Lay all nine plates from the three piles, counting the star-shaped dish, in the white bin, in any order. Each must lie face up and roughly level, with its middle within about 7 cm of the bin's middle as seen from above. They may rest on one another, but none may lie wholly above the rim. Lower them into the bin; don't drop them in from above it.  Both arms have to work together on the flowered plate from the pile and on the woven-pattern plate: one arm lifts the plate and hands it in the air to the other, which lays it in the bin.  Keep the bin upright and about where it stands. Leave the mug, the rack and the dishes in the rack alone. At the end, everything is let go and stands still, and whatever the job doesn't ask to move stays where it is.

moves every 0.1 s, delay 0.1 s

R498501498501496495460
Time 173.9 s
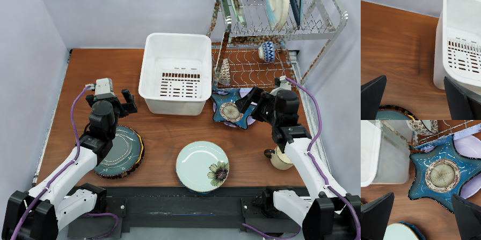C561 R562694378475547585587550498089 L447689382498522598598479506088

R496501496501492490460
R492503492502485480460
R488503489504479473476
R484501487506471465481
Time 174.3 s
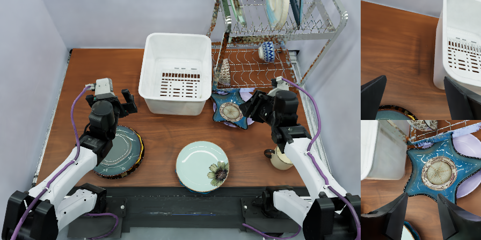C561 R561697377473550582591541505041 L447689382498522598598479506088

R485498488508467461492
R487496490509464458500
R487496492510462457500
R488502494509460457500
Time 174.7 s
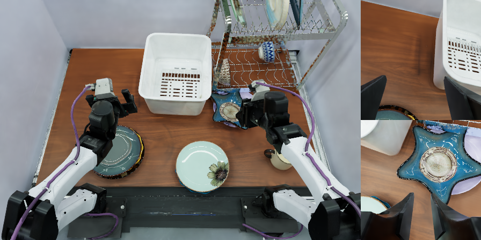C561 R556700371466558574593509536027 L447689382498522598598479506088

R489508495508459457500
R491513498508459458500
R491515501508459459500
R492518507508462464500
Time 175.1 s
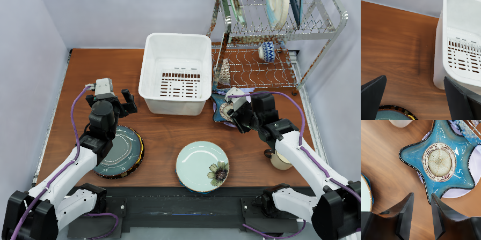C561 R552706368463569562568475568027 L447689382498522598598479506088

R492521513508466469500
R495519518507475479500
R496518521507483486500
R495507518507489493500
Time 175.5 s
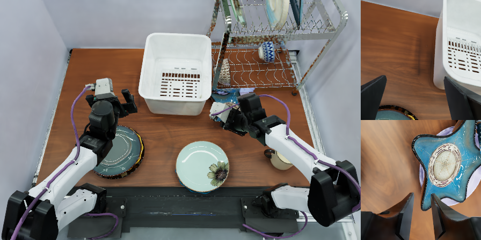C561 R551715369467579552535459584027 L447689382498522598598479506088

R496501513506494497500
R497497508505497499500
R498497506503498500500
R498498504
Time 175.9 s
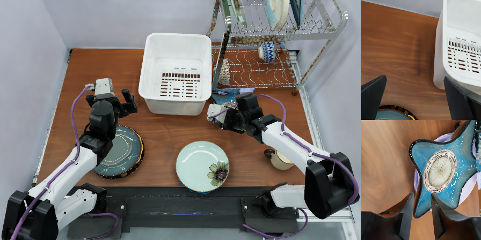C561 R551717372467578553527455585027 L447689382498522598598479506088

R499498503
R498499502
R499499502
hold
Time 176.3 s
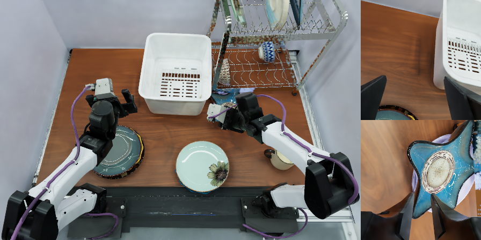C561 R550717373467578553526453584027 L447689382498522598598479506088

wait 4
R499502500499499502500
R499504501498499503500
R499508502497498505500
R500512504497498506500
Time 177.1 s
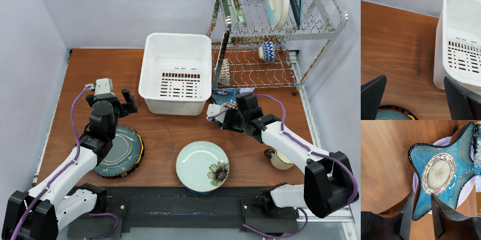C561 R550717373465578552526454585027 L447689382498522598598479506088

R501514505497498505500
R499516505497498504500
R498516505497498502500
R498516505497498502500
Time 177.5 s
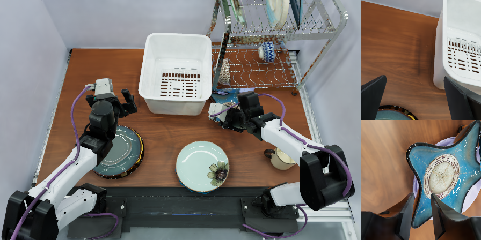C561 R550721375462578549527458587027 L447689382498522598598479506088

R500514505
R500511505
R500508505
R500507503
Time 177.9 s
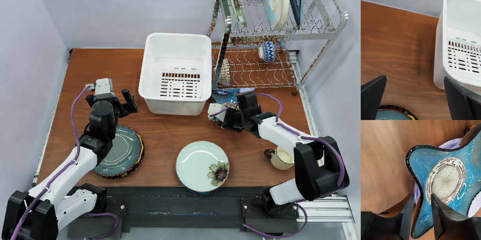C561 R550726376461579547527461588027 L447689382498522598598479506088

R501506501
R502504499
R501503498
R501503498
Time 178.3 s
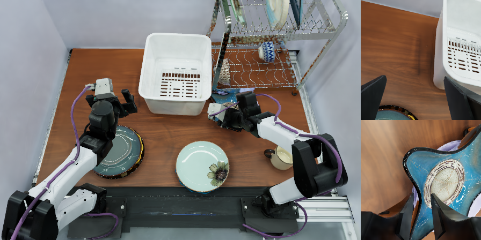C561 R550726378460578548526460588027 L447689382498522598598479506088

R501503497
R502503497
R502503497
R501502498
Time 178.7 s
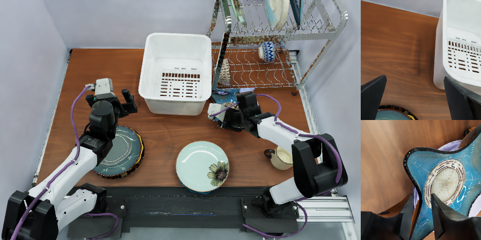C561 R550727377460578548527460588027 L447689382498522598598479506088

hold
hold
hold
R500500500499500500473 L500500500500500500460
R500500500499500500473 L500500500500500500460
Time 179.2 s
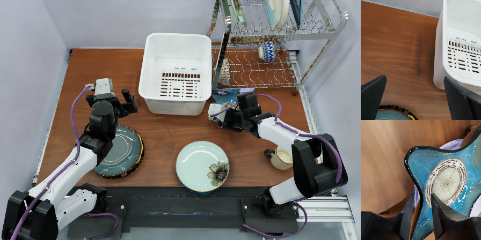C561 R550727377460578547527461588022 L447689382498522598598479506083

R500500500499500500483 L500500500500500500460
R499498502501500500494 L500500500500500500477
R499498502501500499494 L500500500500500500482
R499498502501500499494 L500500500500500500492
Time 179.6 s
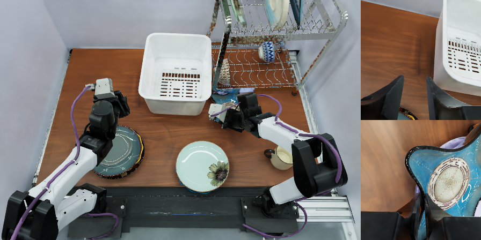C561 R550728376459579546528462588007 L447689382498522598598479506031

R500498502
R501498503
R501498503
R501498503
R501498503
R501498502
R501498501
R501498496 L501500498500502501500
R501498491 L503500496500503503500
R501498484 L506501491500507507500
R502499477 L509500487500511510500
R501498473 L513500482500517514500
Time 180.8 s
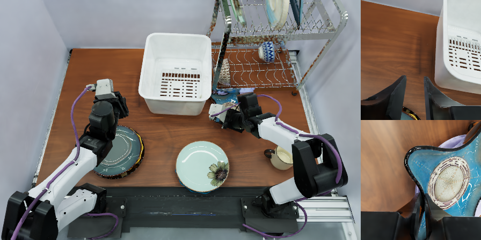C561 R551728376461579547528462588007 L447690381499523597598482505027

R499497472 L517500478500521517500
R500491475500500498494 L521503474500525521500
R500486478500500497494 L523507471500528523500
R502475481501501495494 L524509469501530525500
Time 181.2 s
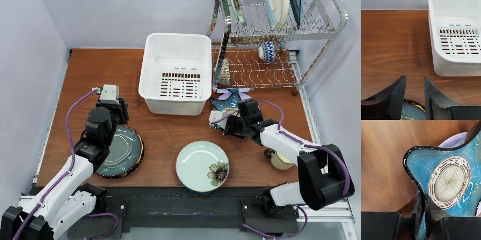C561 R552728369463581545525462589007 L451689375513522597599496487027

R504465486502501495494 L524511468502531526500
R501450488504504495494 L525512467503532527500
R496435492506506495494 L525513467504533527500
R491420491509510496494 L524514468504533526500
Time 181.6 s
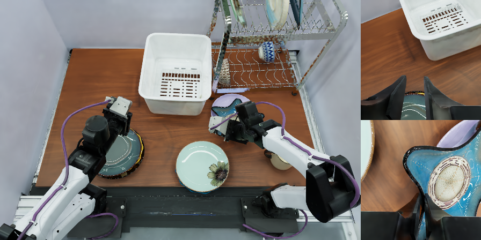C561 R553723360470587539522466592007 L457690366534525591590518461027

R489413488511514497494 L523515467505533525500
R492412481512516498494 L523515466506534525500
R497415476512518498494 L524515465507534524500
R490421480511512498494 L523514465507535523500
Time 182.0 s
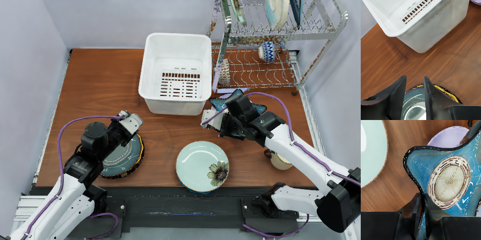C561 R546701356475586546523460588007 L462693358553530580569539439027

R482424486512506499494 L523515465508535522500
R465436500512497500494 L522516465508535521500
R452451510510490500494 L522514463509536520500
R443466520508486500494 L522514463510536518500
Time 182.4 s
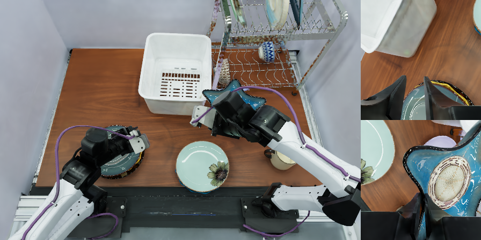C561 R536682350475583550520454586007 L468696349568536564539556427027

R438472527508484500494 L522514464511537517500
R437471537509484502494 L522514464511537516500
R435468544510484505494 L522514464512537515500
R439468554511486507494 L523515465511537514500
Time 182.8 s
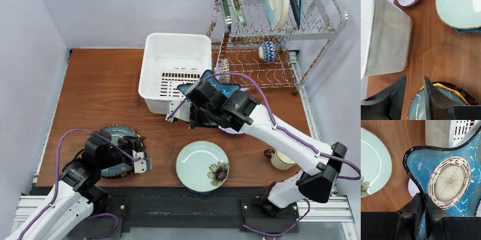C561 R518679358472584546504453588007 L473699340579543544504567426027

R444470561512487507494 L522516466511537513500
R453473568512490508494 L522519467511537513500
R461474576513493508494 L522519467511537511500
R470476578514495509494 L523518467512538509500
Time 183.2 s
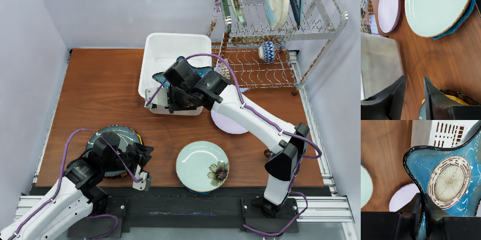C561 R502679373466584543493452588007 L479704332583551522471573438027

R475477577515495509494 L522519468511537508500
R483478569514496508494 L522520470510534506500
R487476564514496508494 L522521472509532505500
R491474555514497508494 L522520478507526502500
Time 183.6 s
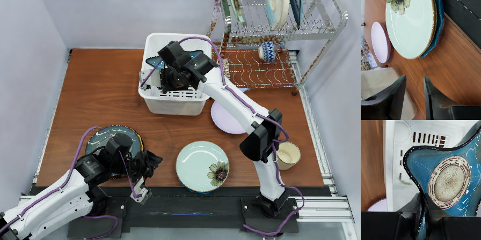C561 R496684395464582545491449585007 L485711324581559500446574459027

R496474547513498508494 L523516484506521499500
R498472537512498507494 L521511491504515497500
R498470532512499508494 L520506494504510496500
R497467523512499508494 L515500497503507495500
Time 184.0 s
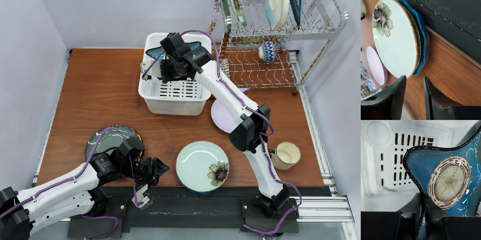C561 R495687407463580547490446584007 L490718320577563488436572472027

R497465516511499508494 L510497496502505495500
R495463512511499508494 L506495498501503496500
R494462512511499509494 L504496497500503497500
R495462512511500509494 L503497496499503498500
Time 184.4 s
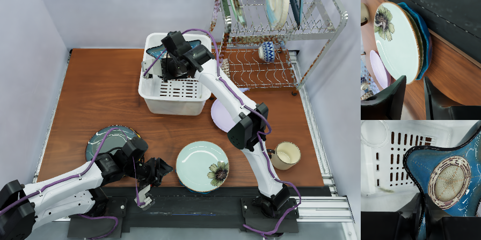C561 R496688409463580547488446583007 L492719321577562487437574476027

R495463512511500509494 L503498496499503498500
R495464512511501508494 L502498496499502498500
R496466511510501508494 L502498496
R497469508509501507494 L501499497
